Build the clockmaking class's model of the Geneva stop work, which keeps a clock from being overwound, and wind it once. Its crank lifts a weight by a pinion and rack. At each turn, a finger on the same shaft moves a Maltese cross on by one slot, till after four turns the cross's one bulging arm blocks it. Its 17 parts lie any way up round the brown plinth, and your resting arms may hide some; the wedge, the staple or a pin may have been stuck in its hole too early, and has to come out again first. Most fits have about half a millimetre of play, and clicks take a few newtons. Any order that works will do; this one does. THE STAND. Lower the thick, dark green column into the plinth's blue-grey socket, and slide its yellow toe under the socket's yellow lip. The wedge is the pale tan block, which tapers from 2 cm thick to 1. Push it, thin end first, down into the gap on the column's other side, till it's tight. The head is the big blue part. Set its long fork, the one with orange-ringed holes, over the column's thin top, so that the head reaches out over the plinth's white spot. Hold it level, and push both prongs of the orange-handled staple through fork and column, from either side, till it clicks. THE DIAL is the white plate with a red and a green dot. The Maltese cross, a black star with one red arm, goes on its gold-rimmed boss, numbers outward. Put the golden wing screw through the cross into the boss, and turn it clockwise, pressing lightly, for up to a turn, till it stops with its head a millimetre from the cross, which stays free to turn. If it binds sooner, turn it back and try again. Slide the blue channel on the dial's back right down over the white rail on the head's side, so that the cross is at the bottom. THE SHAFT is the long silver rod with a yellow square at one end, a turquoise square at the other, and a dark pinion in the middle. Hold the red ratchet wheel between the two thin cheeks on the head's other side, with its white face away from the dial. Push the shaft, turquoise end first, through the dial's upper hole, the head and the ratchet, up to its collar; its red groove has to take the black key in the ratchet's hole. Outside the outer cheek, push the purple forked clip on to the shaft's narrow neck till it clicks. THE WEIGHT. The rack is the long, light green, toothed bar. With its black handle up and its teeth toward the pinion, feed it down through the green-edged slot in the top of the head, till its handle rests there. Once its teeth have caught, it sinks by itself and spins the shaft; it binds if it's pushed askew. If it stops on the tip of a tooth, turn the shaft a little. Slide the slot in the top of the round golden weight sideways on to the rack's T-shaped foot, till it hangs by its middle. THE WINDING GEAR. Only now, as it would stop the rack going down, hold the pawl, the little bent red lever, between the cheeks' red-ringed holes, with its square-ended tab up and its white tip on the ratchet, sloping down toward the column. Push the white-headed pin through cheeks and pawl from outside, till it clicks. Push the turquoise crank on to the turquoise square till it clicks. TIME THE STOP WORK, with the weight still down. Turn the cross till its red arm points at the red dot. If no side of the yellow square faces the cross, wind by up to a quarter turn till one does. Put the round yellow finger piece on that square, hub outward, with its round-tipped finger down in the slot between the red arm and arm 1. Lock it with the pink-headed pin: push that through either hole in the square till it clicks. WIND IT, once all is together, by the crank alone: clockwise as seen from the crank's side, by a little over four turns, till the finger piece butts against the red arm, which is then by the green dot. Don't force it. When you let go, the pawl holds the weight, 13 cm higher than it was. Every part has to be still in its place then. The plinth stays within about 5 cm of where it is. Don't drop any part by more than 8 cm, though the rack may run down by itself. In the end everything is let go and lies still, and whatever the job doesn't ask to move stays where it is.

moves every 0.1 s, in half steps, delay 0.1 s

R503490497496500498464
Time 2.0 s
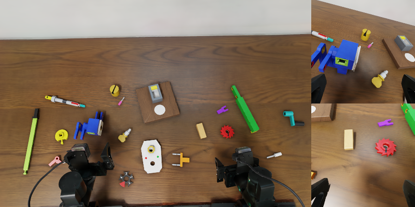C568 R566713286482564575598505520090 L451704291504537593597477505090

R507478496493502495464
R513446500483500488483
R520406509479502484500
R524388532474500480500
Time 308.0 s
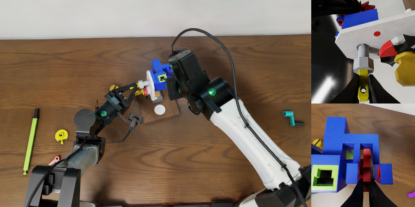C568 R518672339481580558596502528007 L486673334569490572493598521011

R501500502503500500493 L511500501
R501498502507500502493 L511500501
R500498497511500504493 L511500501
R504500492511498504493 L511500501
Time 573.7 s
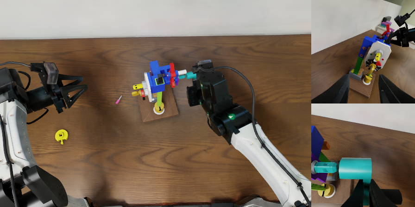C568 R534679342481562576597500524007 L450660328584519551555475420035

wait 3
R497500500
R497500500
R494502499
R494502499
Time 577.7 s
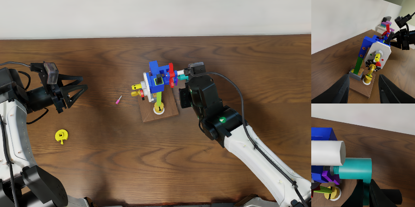C568 R528679341482559578597499523007 L450660328584519551555475420035

R472502494497490503493
R472502494497490503493
R469502494497488503493
R465502492497488503493
R469502494497488503493
R473502496497490503493
R477502498496490501493
R482502500497492500493
R484502500497494500493
R488502502
R494502502497496500493
R498502504499498498493
R501500504
R505502506499500498493
R502502506
R501502504
R498502504
R498502504
R498502504
R498502504
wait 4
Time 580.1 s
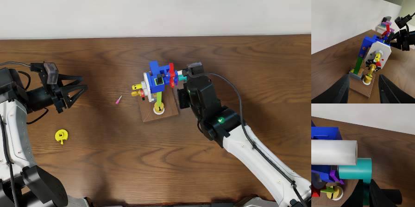C568 R527679341481560578597500524007 L450660328584519551555475420035

hold
hold
hold
hold
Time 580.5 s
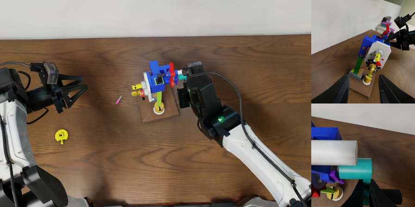C568 R527679341481560578597500524007 L450660328584519551555475420035

R499500498499498498526
R499500498499500498526
R500498500500500500517
R503488500
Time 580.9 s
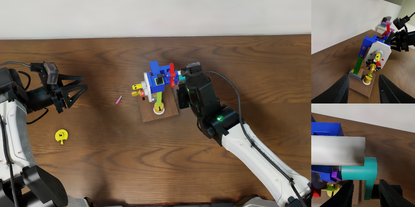C568 R526680341480562576597500525031 L450660328584519551555475420035

R503490500
R503490500
R503490500
R503490500
R503490500
R503490500
R503490500
R503490500
R503492500
R503494500
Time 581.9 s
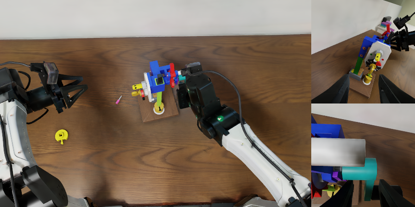C568 R526680341480561577597500525031 L450660328584519551555475420035

hold
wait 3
R499498498
R496498495
R496496493
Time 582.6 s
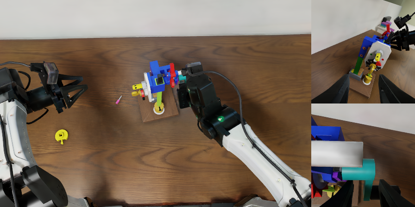C568 R526679341481561577597499525031 L450660328584519551555475420035

R497496490
R500492484
R502490480
R501486473
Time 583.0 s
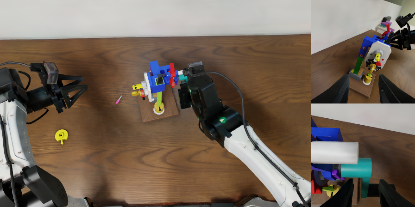C568 R527677340481560578597499524031 L450660328584519551555475420035

R500486469
R500482456497498503500
R501478448495498504500
R517494448478502521500
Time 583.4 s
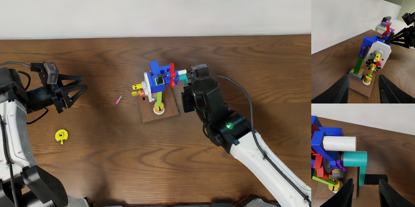C568 R530672333481560577597499524031 L450660328584519551555475420035

R529512453461504537500
R526530471451508553500
R514536483448508563500
R500536487449508570500
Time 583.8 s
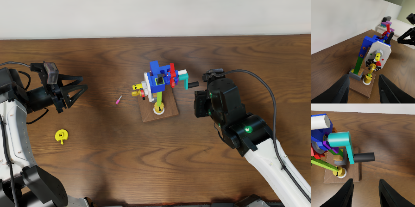C568 R539674329476571566597520514031 L450660328584519551555475420035

R493538488447506574500
R490536490446506576500
R488534492447508577500
R488522495451508579500
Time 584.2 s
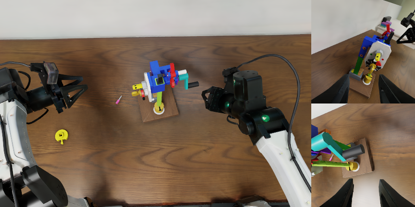C568 R543678329459573555587549499031 L450660328584519551555475420035

R489516496452510580500
R493512501453510582500
R493510504452510583500
R494510505453508585500
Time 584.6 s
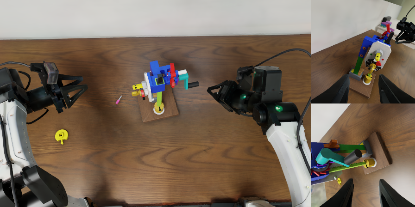C568 R547678332440564548562575479031 L450660328584519551555475420035

R494512505453508585500
R476520502454504579500
R458530499453500572500
R448534491459496554500
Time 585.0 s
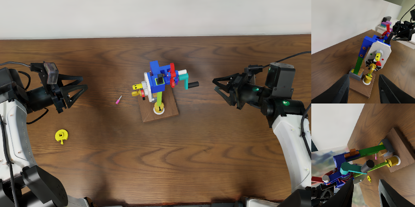C568 R548676338422541548526590466031 L450660328584519551555475420035

R452538482462494539500
R462538479469494525500
R471538480474492516500
R479540481479492512500
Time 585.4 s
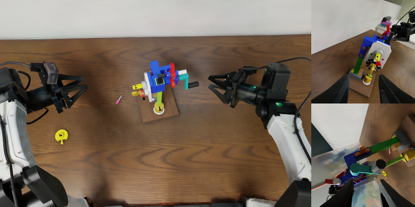C568 R545675339418534546514590459031 L450660328584519551555475420035

R482540481484492508500
R482540481484492508500
R482540481485492507500
R485530484488492505500
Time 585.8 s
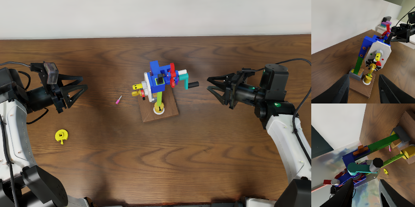C568 R544678338417534544512588455031 L450660328584519551555475420035

R490516490494494502500
R495506494
R497504497
R500504497
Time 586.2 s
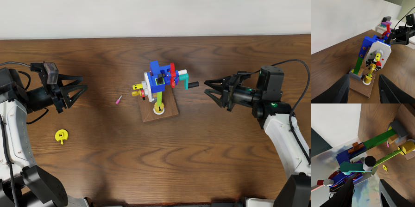C568 R542680336415534541512587452031 L450660328584519551555475420035

R500504500
hold
hold
hold
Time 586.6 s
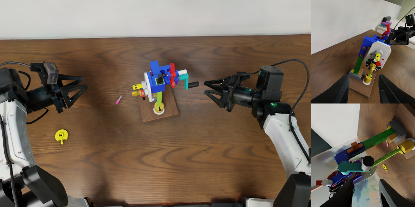C568 R542681336415534540512586451031 L450660328584519551555475420035

hold
R495502504501500502510
R489506509501502502510
R485510510501502502505
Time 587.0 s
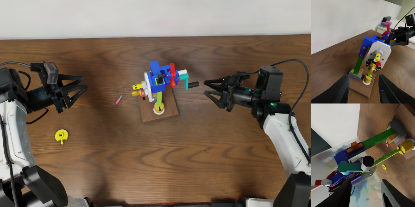C568 R542681336415534540513587453038 L450660328584519551555475420035

R485514513
R486516514496504501500
R488516517496506501500
R487514516494508499500
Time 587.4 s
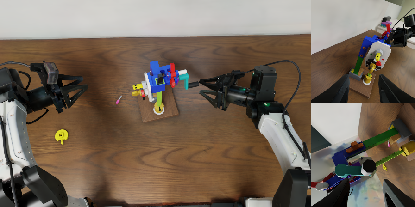C568 R538682338414532539513588455041 L450660328584519551555475420035

R487512516494508499500
R488510517494508499500
R491512518494508499500
R494510515496508501500
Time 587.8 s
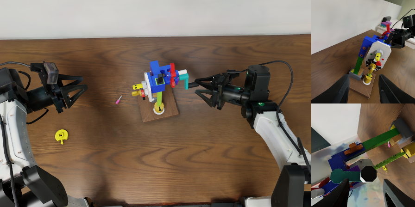C568 R534684339414533538513588454041 L450660328584519551555475420035

R494506515497508500500
R494506515496508501500
R493508516496506501500
R497506513497506500500
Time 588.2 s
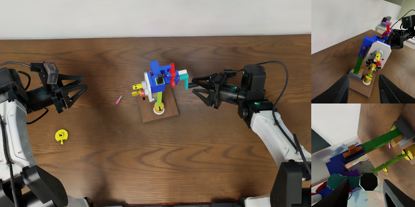C568 R533685340414533539513588454041 L450660328584519551555475420035

R502502512497506500500
R503496510499508498500
R503496510499508498500
R505496509500506500500
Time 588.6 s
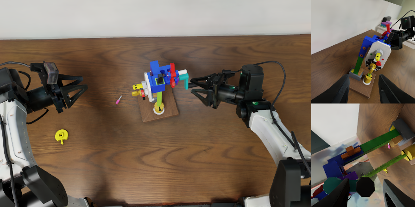C568 R532686340414533538513587453041 L450660328584519551555475420035

R506494511500506500500
R505494509
R505496506
R504496505
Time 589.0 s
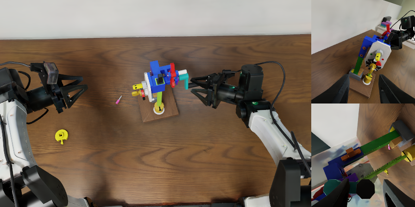C568 R532686341415534540512587452041 L450660328584519551555475420035

R503494503
R503496503
R501496502
R501496502
R501496502
R501496502
R500496500
R500496500
R500496500
R500496500
hold
R500496500500500500460
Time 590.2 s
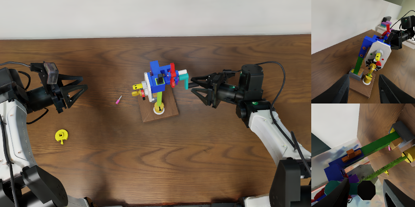C568 R532686341415534540512587452041 L450660328584519551555475420035

R500496500500500500460
R500496500500500500483
R500498500500500500484
R500498500500500500484
R500498500500500500484
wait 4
R502494496
R505492491
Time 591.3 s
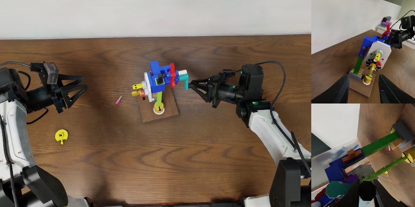C568 R532686341415534541512587452016 L450660328584519551555475420035

R506486485
R505484483
R505482483
R505482483
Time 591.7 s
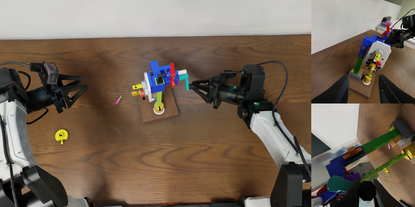C568 R533684340415535540512586451016 L450660328584519551555475420035

R505480483
R505478483
R506476485
R504476486
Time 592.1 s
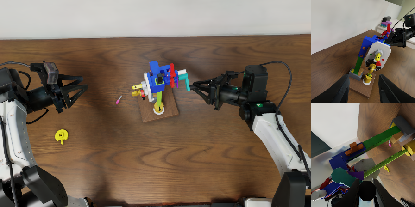C568 R533682338415535540512586450016 L450660328584519551555475420035

R502474490506498501490
R502472493506498501490
R502472496
R502470499506498501490
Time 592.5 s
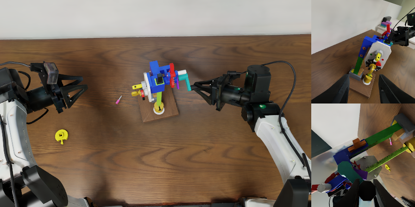C568 R534679336416535541511586450016 L450660328584519551555475420035

R500474500506498501490
R500480500507498502490
R500484500507498502490
R500486500506498501490
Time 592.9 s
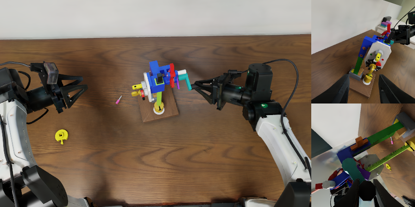C568 R534677336416535541511586450016 L450660328584519551555475420035

R500486500506498501490
R500486500507498502490
R500488500506498501490
R500492500
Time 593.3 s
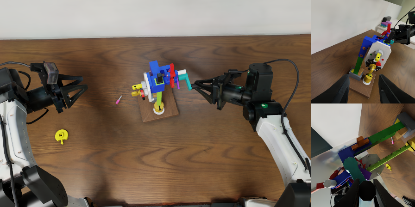C568 R534676336416535541511586451016 L450660328584519551555475420035

hold
hold
hold
hold
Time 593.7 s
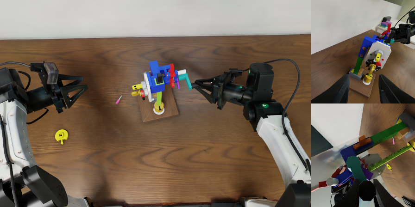C568 R534676336415534541511587452016 L450660328584519551555475420035

L503512503494500505516
L502524506488500507516
L499556511471498518507
L493586516459496529500
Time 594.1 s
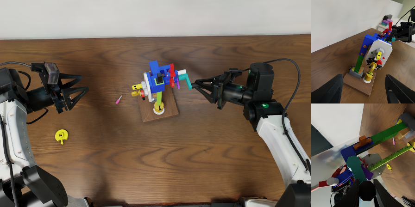C568 R534675336415534541512587452016 L450662328583524551556473422050

L487610516446496539500
L482624510440496544500
L471628503438496551500
L465628495438498553500
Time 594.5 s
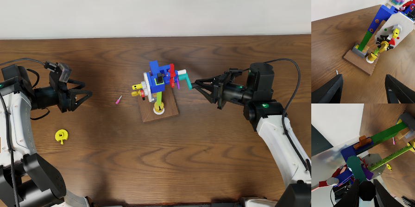C568 R534675336415534541512587452016 L448680329575551541563462432050

L457622486439498558500
L451618478441500561500
L443608472443500562500
L438602468442502565500
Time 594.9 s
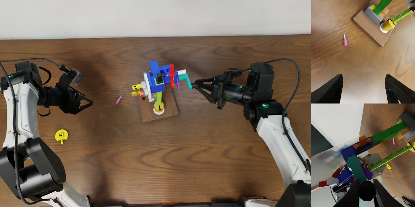C568 R534675336415534541512587452016 L442697326558579520573460444050

L430592465445504568500
L426584463448506569500
L417572462450508572500
L411564461451510573500
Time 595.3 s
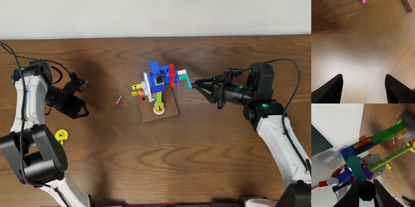C568 R534675336415534541512587452016 L434709321535594496581467451050

L408554464454512574500
L407544465456514575500
L407536468460516574500
L408528472464518573500
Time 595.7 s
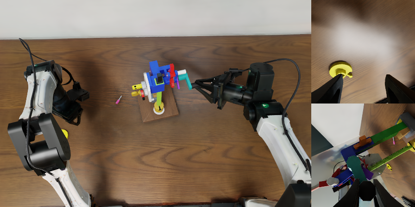C568 R534675336415534541512587452016 L423718315503596472586483452050

L423524478473514558500
L437522479481510544500
L459516487488508530500
L476512489491506518500
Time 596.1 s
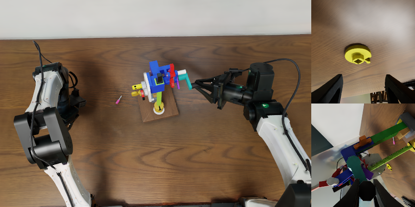C568 R534675336415534541512587452016 L413721311479589460586497448050

L485510491493504514500
L489510493495502509500
L492512494494502508500
L493512495495502507500
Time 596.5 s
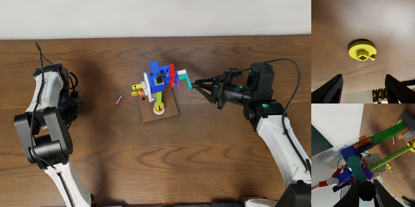C568 R534675336415534541512587452016 L411721311475588459585500447050

L496510495497502505500
L499506496
L500500500
hold
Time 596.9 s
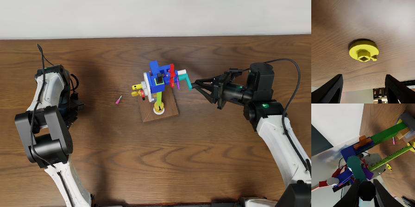C568 R534675336415534541512587452016 L411723310472586458585501447050

hold
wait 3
L500504500
L497508497
L498512494
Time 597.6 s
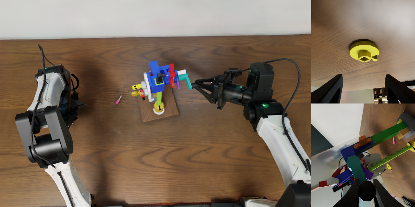C568 R534675336415534541512587452016 L410723311472587459584502446050

L497514490
L495514488
L494514487499498498500
L494512487
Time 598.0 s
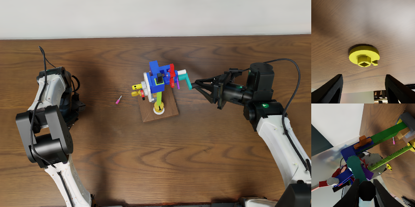C568 R534675336415534541512587452016 L411725310472587459584502446050

L493512488
L491512486
L490512485
L487512485
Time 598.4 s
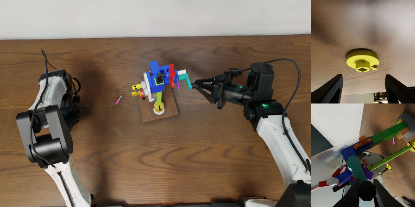C568 R534675336415534541512587452016 L411728309472587459584502446050

L487510485
L486510486
L487512485
L487512485
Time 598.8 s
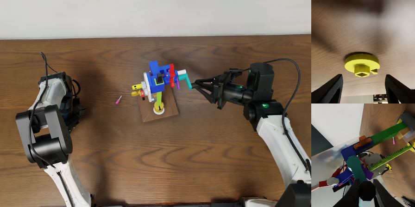C568 R534675336415534541512587452016 L410730308472587459585502447050

L487512485
L487512485
L487512485
L489508486
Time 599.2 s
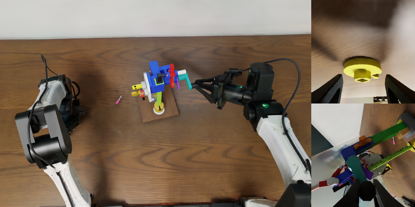C568 R534675336415534541512587452016 L409732307472587459585503447050

L490504488
L490502490
L491502489
L491502489
L492502491
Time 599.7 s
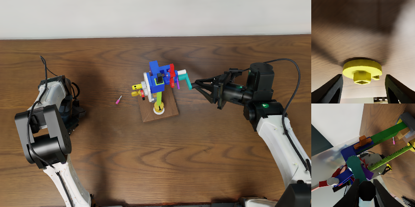C568 R534675336415534541512587452016 L409733306472587459585502447050

L492500494
L496500498
hold
hold
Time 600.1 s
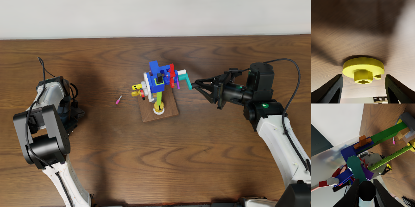C568 R534675336415534541512587452016 L408733306472587458585501447050

hold
L499500498
L497500497
L497500497
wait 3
